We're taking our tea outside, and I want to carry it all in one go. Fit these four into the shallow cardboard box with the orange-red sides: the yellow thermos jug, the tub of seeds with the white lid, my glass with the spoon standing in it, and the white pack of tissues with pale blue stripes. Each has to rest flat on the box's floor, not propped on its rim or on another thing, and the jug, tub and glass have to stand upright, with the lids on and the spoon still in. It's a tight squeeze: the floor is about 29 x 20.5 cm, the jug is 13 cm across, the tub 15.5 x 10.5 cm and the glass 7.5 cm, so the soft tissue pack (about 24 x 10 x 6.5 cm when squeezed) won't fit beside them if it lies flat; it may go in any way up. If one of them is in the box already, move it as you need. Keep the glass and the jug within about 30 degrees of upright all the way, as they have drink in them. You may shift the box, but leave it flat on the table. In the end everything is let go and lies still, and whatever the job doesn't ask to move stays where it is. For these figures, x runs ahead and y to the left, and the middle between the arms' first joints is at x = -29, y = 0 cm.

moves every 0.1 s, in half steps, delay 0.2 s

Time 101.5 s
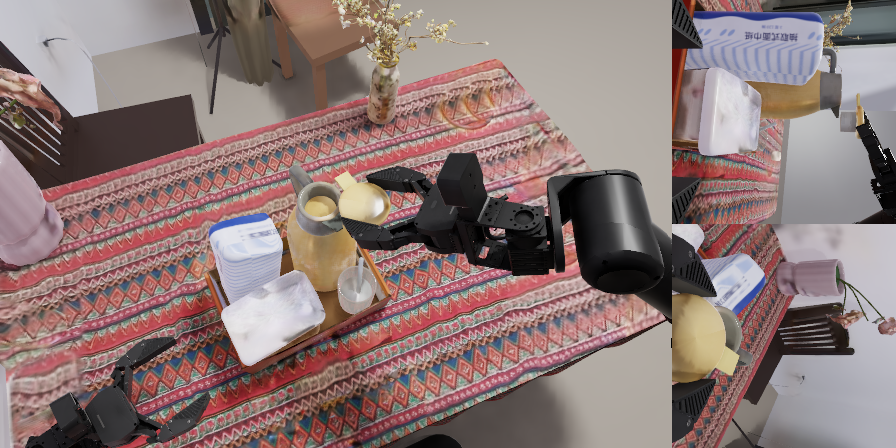C564 R507653331422547542548500588077e628648275 L446698280576518562564499423108e404649172

R496498501
hold
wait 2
R498496499
R497492501
R487486506
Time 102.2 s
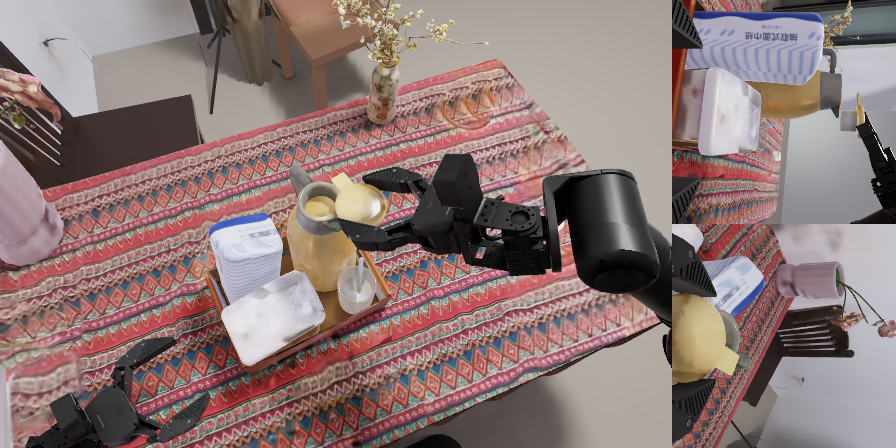C564 R506653330422547541547500588077e625650276 L446698280576518562564499423108e404649172

R480484510
R465488515
R459492522
R470498513
R475498510
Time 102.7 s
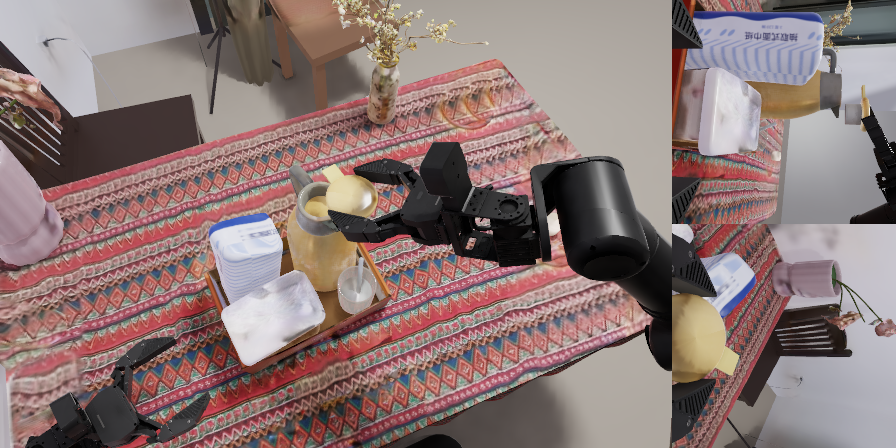C564 R500651334422547541547500588077e620650280 L446698280576518562564499423108e404649172

R475500512
R473498512
R480498508
R485498507
R487500506
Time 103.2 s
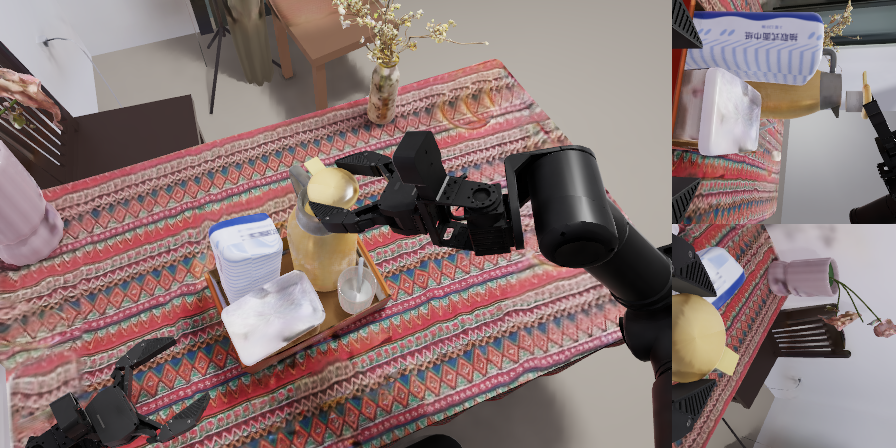C564 R495650336422547541547500588077e613650283 L446698280576518562564499423108e404649172

R485502505
R485502505
R489500502
R490500503
R490500503
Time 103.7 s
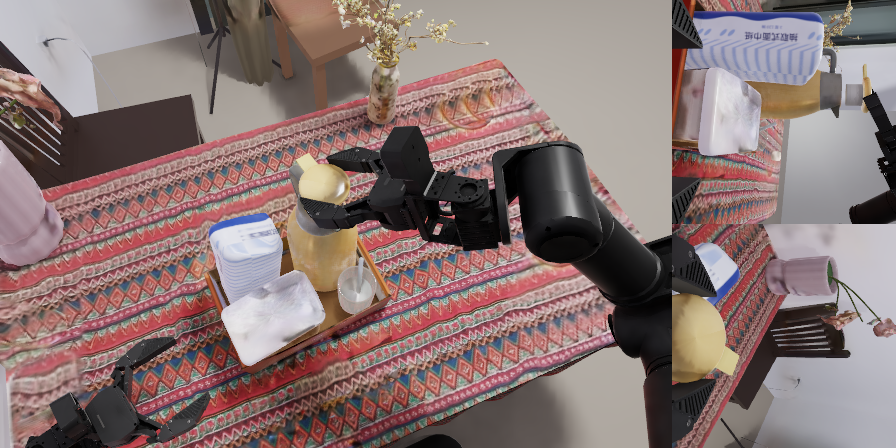C564 R492651338422547541547500588077e610651284 L446698280576518562564499423108e404649172

R493500502
hold
hold
hold
hold
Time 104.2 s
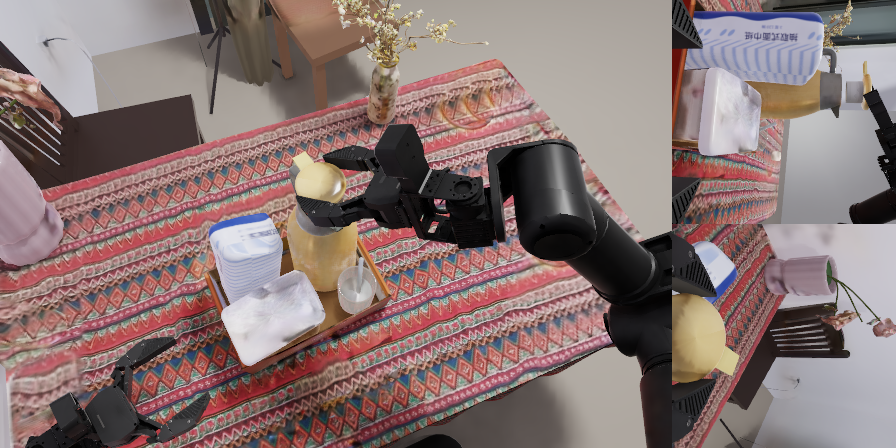C564 R491651338422547541547500588077e609651284 L446698280576518562564499423108e404649172

R497502501
R497506501
R495510502
R495512502
R497516501
R500516500
R501514498
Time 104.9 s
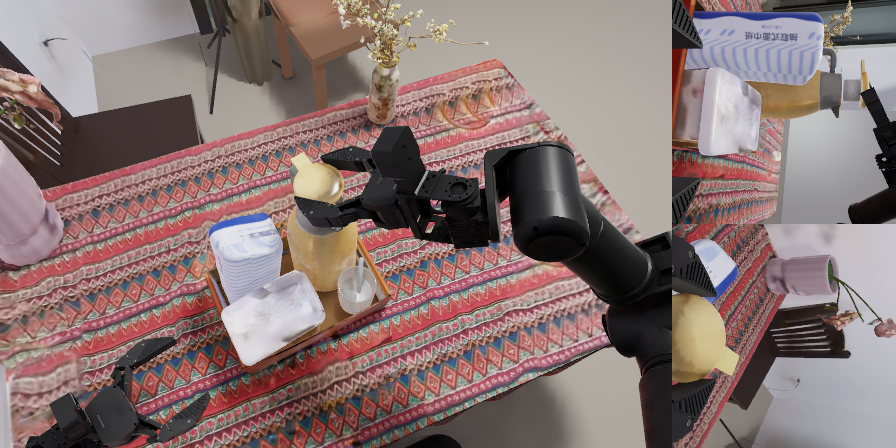C564 R490653339422547541547500588077e609651284 L446698280576518562564499423108e404649172

R501514498
R500514500
R503514499
R503514499
R502514501
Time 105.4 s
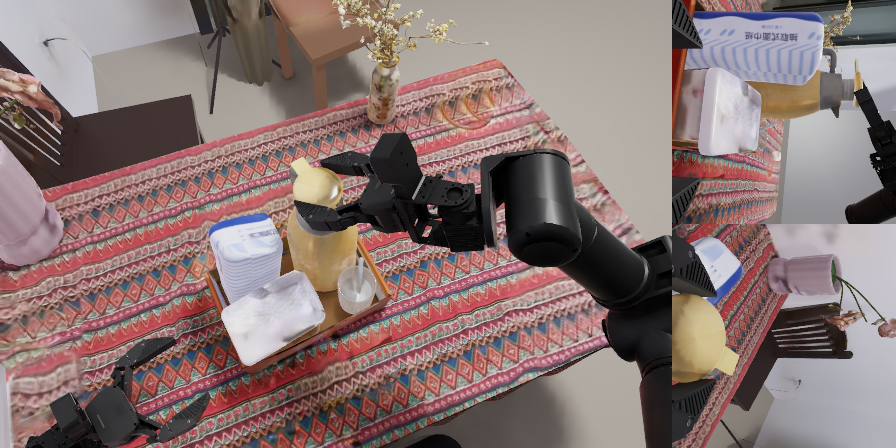C564 R490656339422547541547500588077e609653283 L446698280576518562564499423108e404649172

R500514500
R503514499
R503520499
R500500500500500500490
hold
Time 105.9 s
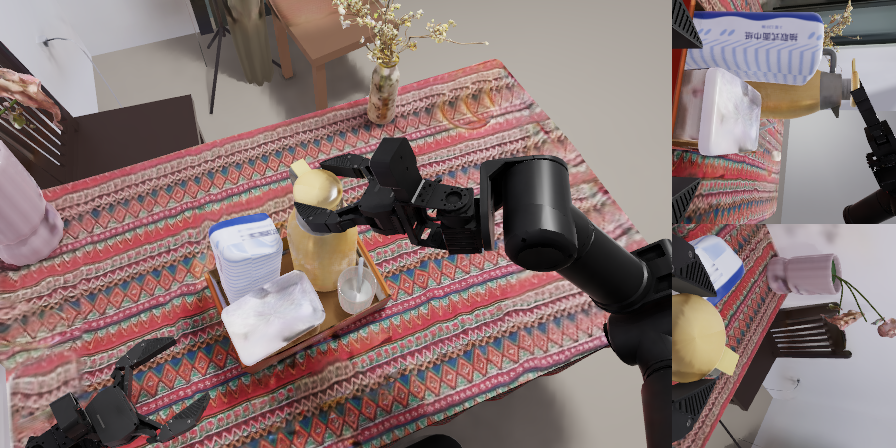C564 R489657339421545542547500588077e610654283 L446698280576518562564499423108e404649172

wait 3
R500502500
hold
R502504501
R502506501
R502510501
R504512499
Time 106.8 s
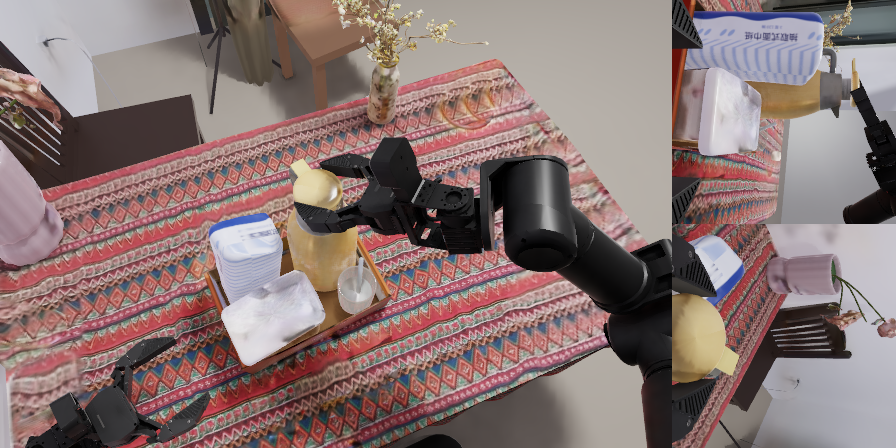C564 R489657339421545542547500588077e610654282 L446698280576518562564499423108e404649172

R503514499
R503518499
R503520497
R503522497
R500500500500500500490
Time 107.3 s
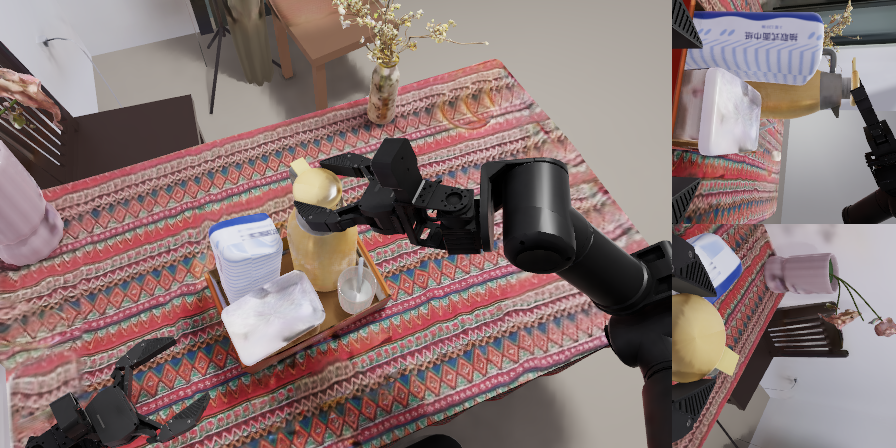C564 R489657340421544542547500588077e610654282 L446698280576518562564499423108e404649172

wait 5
R503502499
R504500495497500497490
R505500493496500494490
R503500497
R500494500
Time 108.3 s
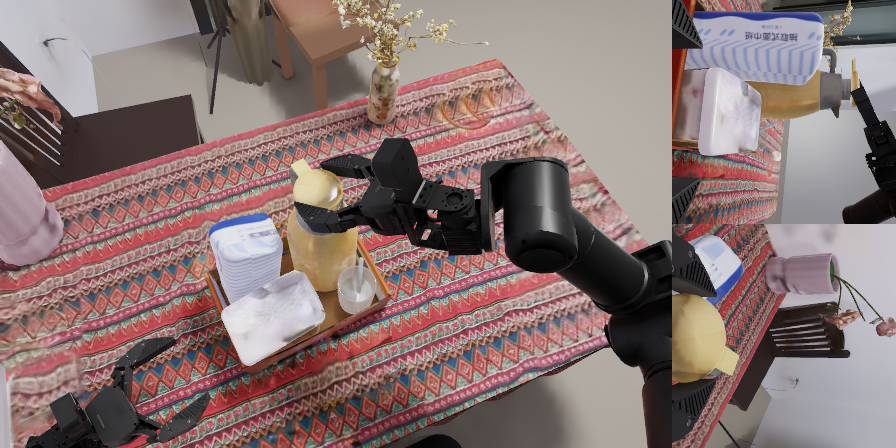C564 R490657339422546542547500588077e610654282 L446698280576518562564499423108e404649172

R500494500
R500494500
R500494500
R500494500
R500496500
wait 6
R500504500
R500508500
R500510500
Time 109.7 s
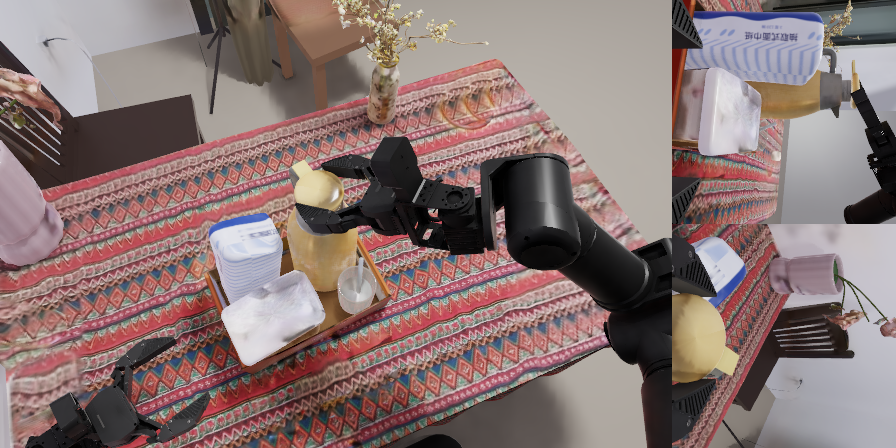C564 R490657339422547541547500588077e610653283 L446698280576518562564499423108e404649172

R501512498
R501514498
R500512500
R500512500
R500512500
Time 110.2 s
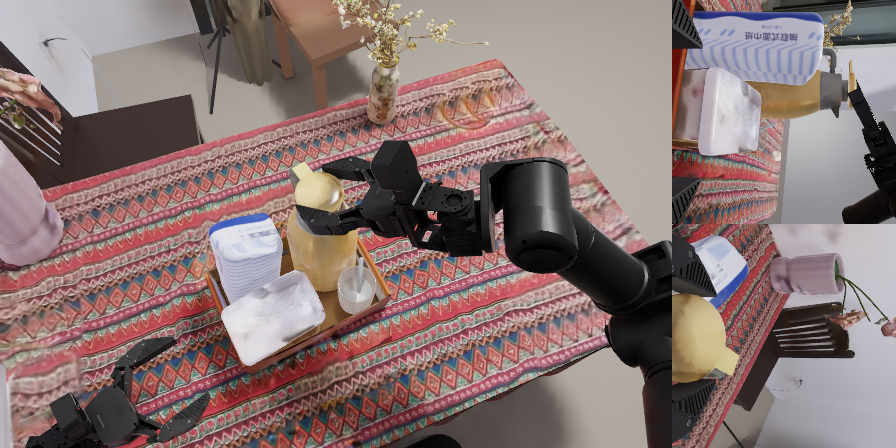C564 R490659339422547541547500588077e611654282 L446698280576518562564499423108e404649172

R500512500
R500512500
R500512500
R501512498
R500500500500500500490
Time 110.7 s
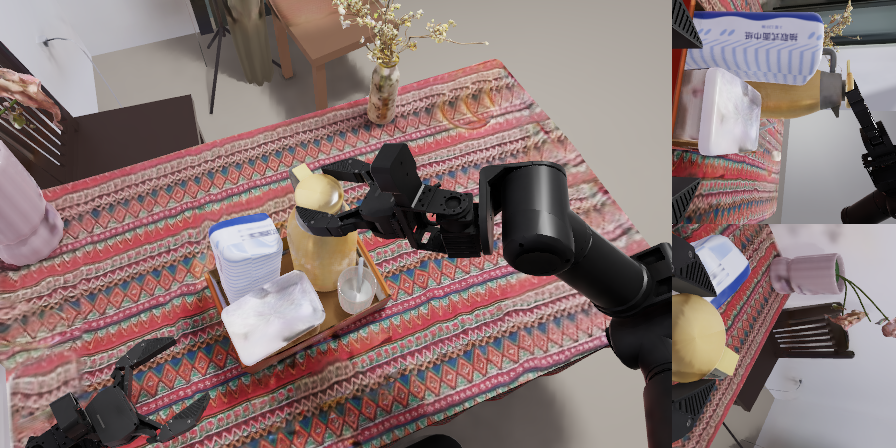C564 R490660339421546541547500588077e611655282 L446698280576518562564499423108e404649172

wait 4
R503504499
R503506497499500497490
R503508497
R501508498
R501510498
R501514498
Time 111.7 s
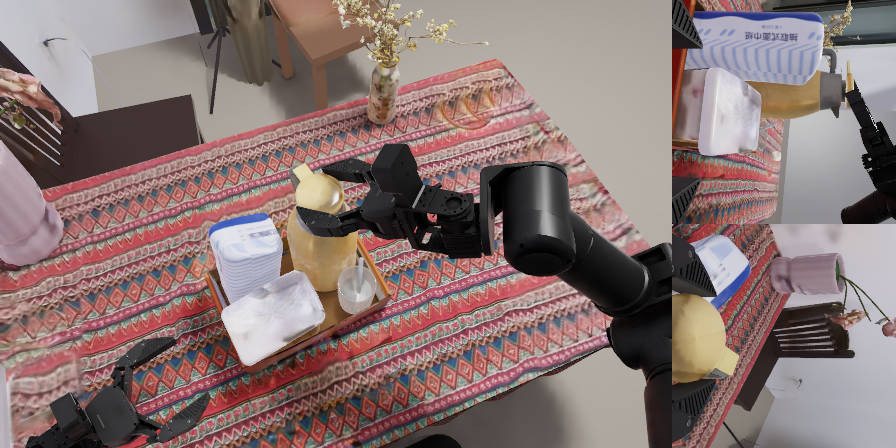C564 R490660339422546542547500588077e611655282 L446698280576518562564499423108e404649172

R501516498
R503516499
R503516499
R503516497
R503518497
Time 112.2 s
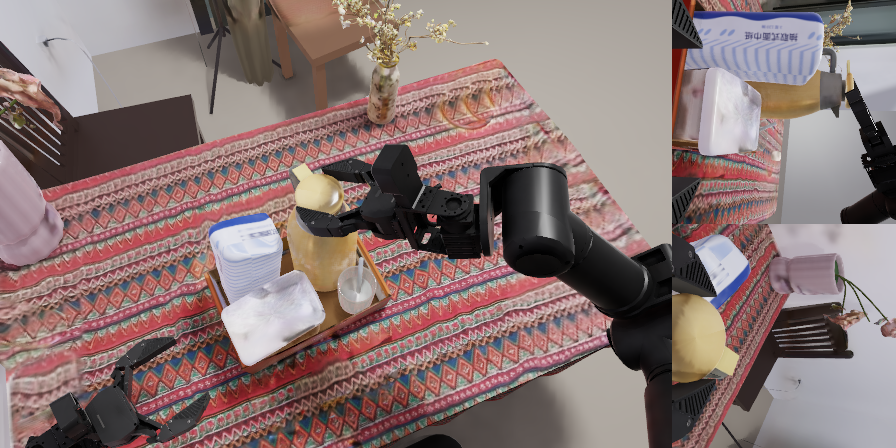C564 R490660339421546542547500588077e611655281 L446698280576518562564499423108e404649172

R503518497
R503518499
R500500500500500500490
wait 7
R500502500500500500520
R500502500500500500520
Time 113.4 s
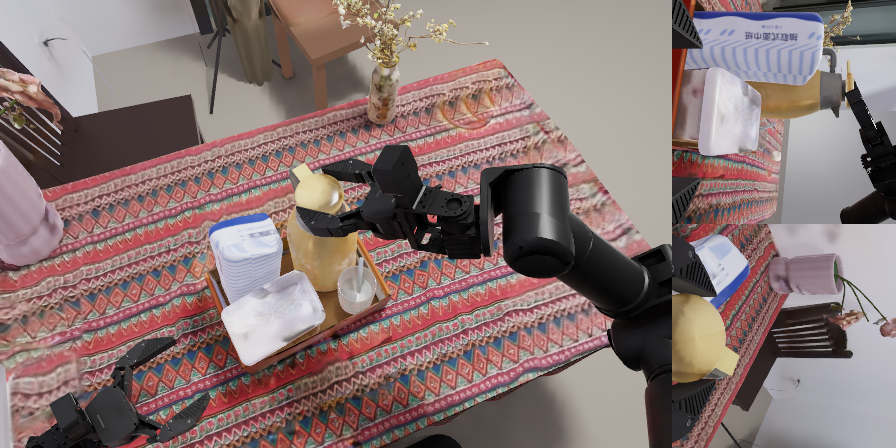C564 R490660339421545542547500588077e612655281 L446698280576518562564499423108e404649172

R500500500500500500517
R500498500500500500507
hold
hold
hold
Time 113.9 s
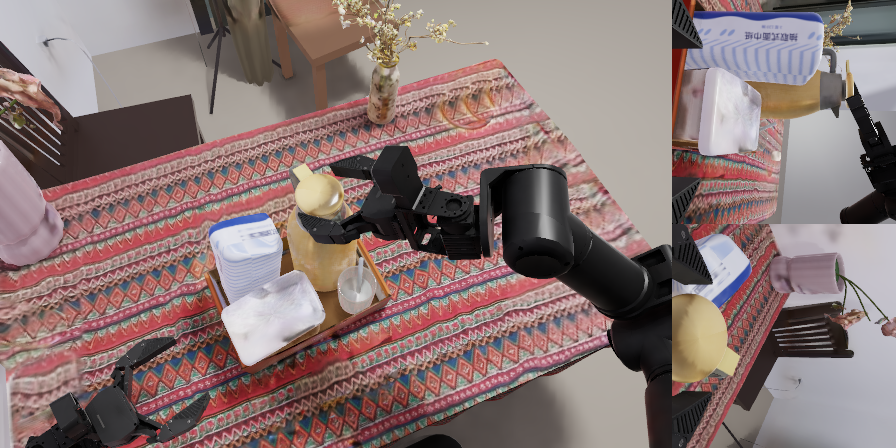C564 R490660339421546542547500588096e612655281 L446698280576518562564499423108e404649172

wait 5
R500500500500500500468
R500500500500500500468
R500500500500500500473
R498500499500500500488
R498500499500500500488
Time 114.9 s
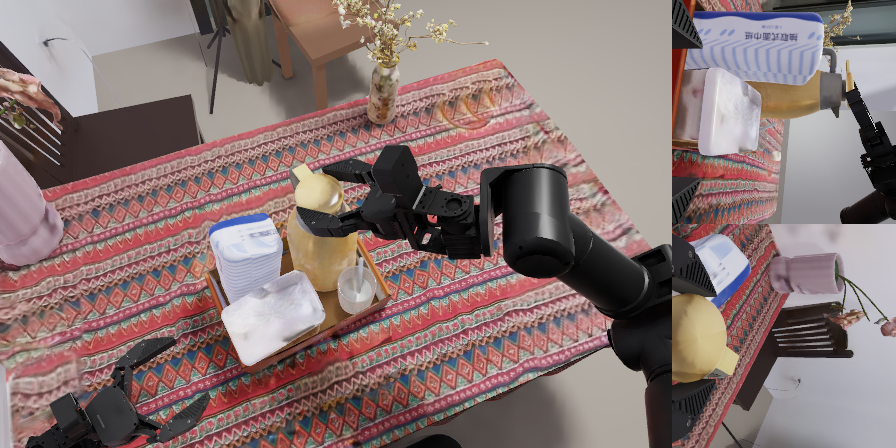C564 R490660339421545542547500588078e612655281 L446698280576518562564499423108e404649172

R500500500500500500488
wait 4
R501504498
R501506498
R501508498
R501508498
R501508498
R503508499
R503508499
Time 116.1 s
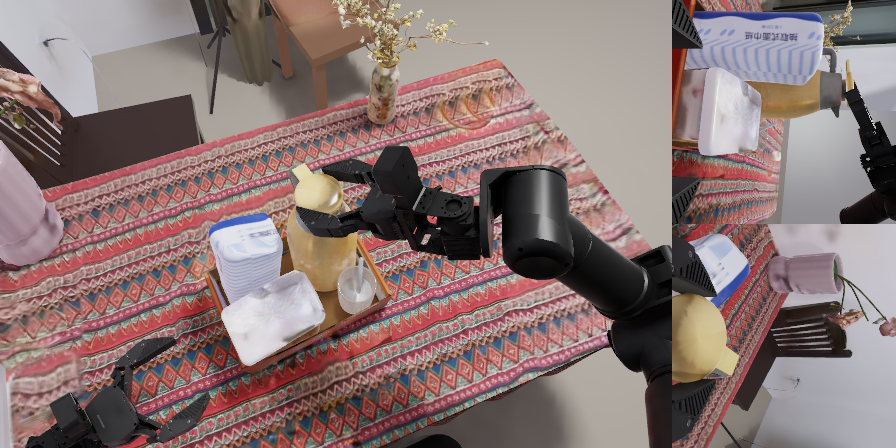C564 R490660339421545542547500588078e612655281 L446698280576518562564499423108e404649172

R501508498
R501508498
R501508498
R501508498
R501506498
R501506498
R501506498
R501506498
R501506498
R501506498
R501506498
R501506498
R501506498
R499506497
R498506499
R498506499
R500506500
R500506500
R502506501
R502506501
R504506501
R504504499
R504504499
R503504499
R503504499
R503504497
R501504496
R501506496
R499506497
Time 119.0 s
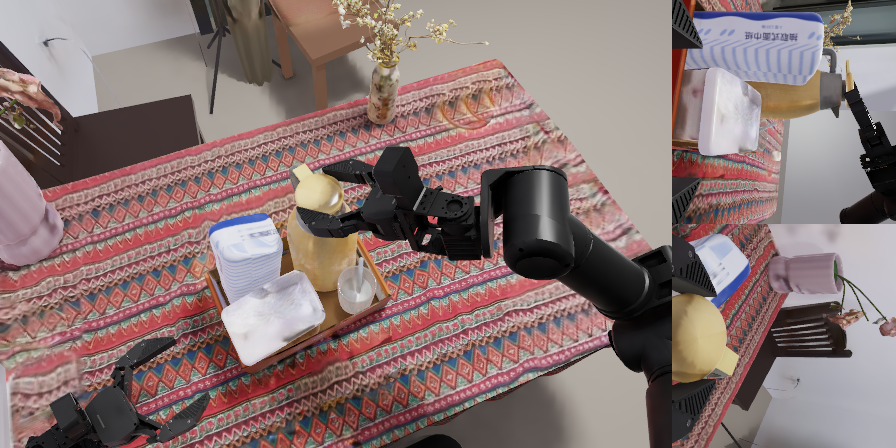C564 R490660339421545542547500588078e612655281 L446698280576518562564499423108e404649172

R499506497
R497506497
R496506499
R496506499
R496504499
R496504499
R496504501
R497504501
R499504502
R499504502
R501504503
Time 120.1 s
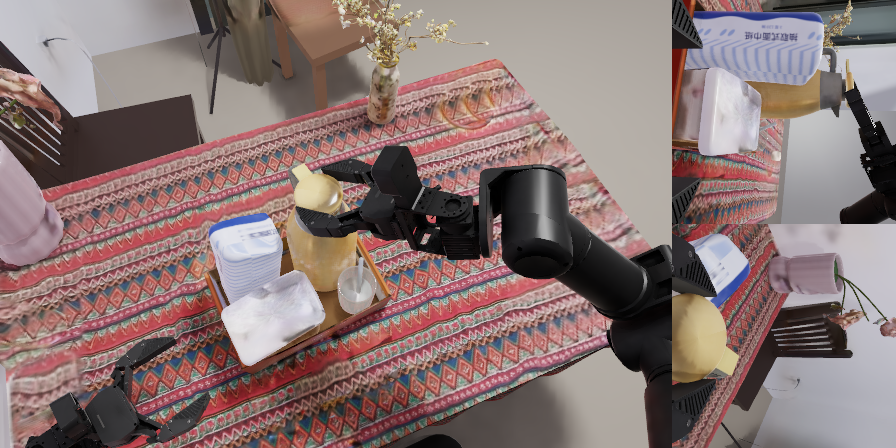C564 R490660339421545542547500588078e612655281 L446698280576518562564499423108e404649172

R501504503
R504504501
R504502501
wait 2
R502502501
R503502499
hold
R501500498
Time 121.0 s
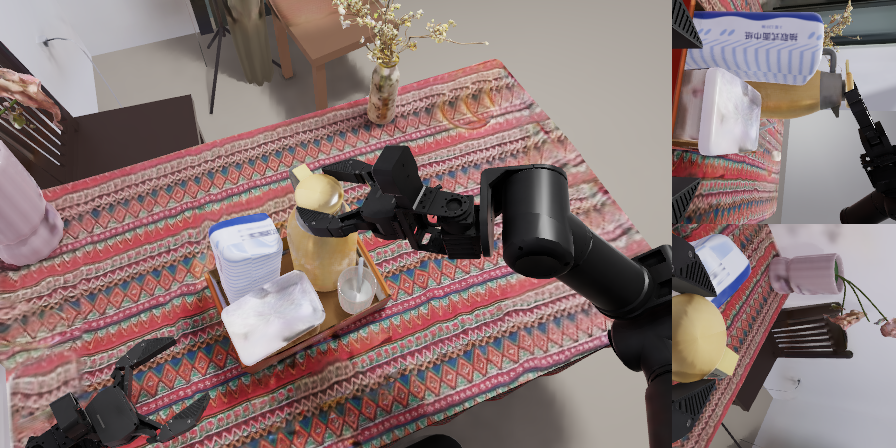C564 R490660339421545542547500588078e612655281 L446698280576518562564499423108e404649172

hold
hold
R499500497
R497500497
R497500497
R496500499
